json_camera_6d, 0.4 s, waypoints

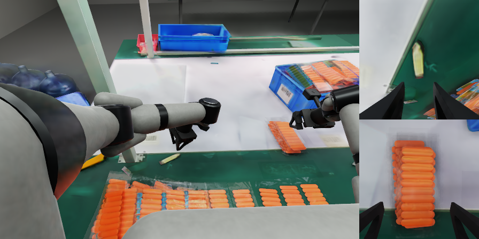R 484 19 704, 0 31 95, 100 -5 2, 79. L -10 99 689, -26 77 59, 44 63 -64, 33. Base. Camera 636, -1 -71 -71
{"right": {"position": [0.484, 0.019, 0.704], "rotation": [-0.051, -0.951, 0.305, 0.999, -0.048, 0.017], "gripper": 0.079}, "left": {"position": [-0.010, 0.099, 0.689], "rotation": [0.860, -0.095, 0.502, 0.441, 0.632, -0.637], "gripper": 0.033}, "base": [0.000, 0.000, 0.000]}

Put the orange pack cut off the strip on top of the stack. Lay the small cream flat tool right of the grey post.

{"right": {"position": [0.484, 0.024, 0.697], "rotation": [-0.050, -0.948, 0.314, 0.999, -0.046, 0.018], "gripper": 0.079}, "left": {"position": [-0.012, 0.095, 0.685], "rotation": [0.858, -0.095, 0.504, 0.443, 0.633, -0.635], "gripper": 0.034}, "base": [0.000, 0.000, -0.001]}
